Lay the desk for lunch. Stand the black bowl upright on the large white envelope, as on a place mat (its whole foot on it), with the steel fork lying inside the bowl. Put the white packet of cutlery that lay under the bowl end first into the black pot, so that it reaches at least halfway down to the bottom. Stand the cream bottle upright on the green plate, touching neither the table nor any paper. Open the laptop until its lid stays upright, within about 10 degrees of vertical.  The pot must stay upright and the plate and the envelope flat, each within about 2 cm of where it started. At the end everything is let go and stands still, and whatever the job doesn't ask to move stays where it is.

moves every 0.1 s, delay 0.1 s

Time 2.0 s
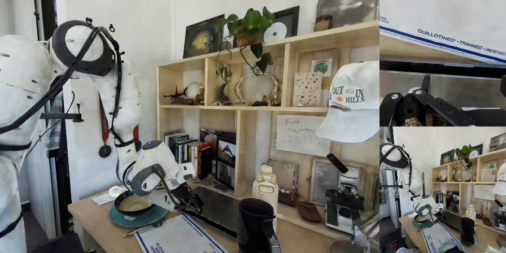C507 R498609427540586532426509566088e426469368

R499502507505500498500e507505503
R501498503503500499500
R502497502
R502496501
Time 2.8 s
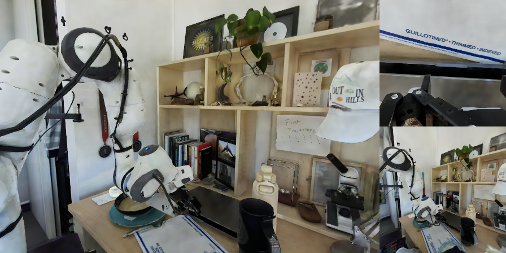C507 R498610428540584535426508567088e429471369

hold
hold
R502505502500501500471
R504510503500501500471
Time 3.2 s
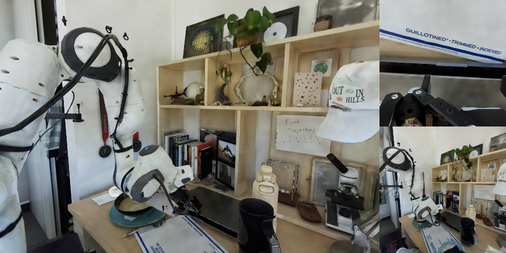C507 R498610429540584536426507567087e429471369

R506516504500501500460
R508521506500501500460
R510524507500501500460
R512525508500502500460
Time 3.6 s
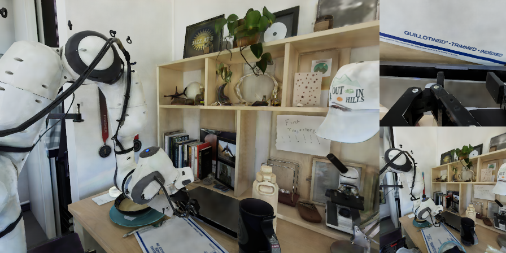C507 R499613429540584535426507567049e431474371

R512522509500501499460
R513518510500501499460
R512515511500501499469
R512512511500501499478
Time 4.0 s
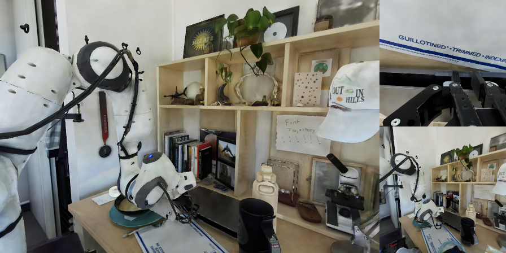C507 R501617431540584536426507567013e434477374

R509509509500501499487
R507507507
R506504506
R505503506
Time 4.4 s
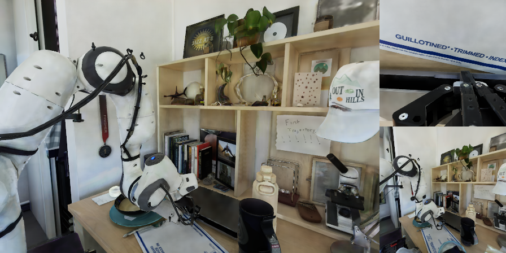C507 R502619432540584536426507567000e435479374

R506493507
R507483508
R509471510
R510458512
R514444515
R517432519
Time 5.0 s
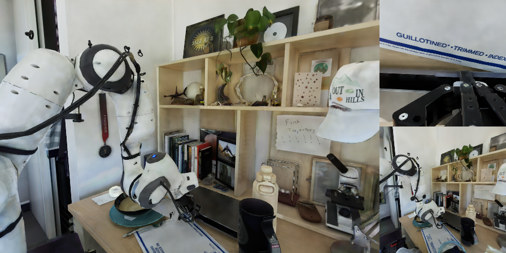C507 R502616432539586534426507567000e433476373

R523422525502501497500
R527416531503501496500
R533415538503501496500
R538417543503500496500
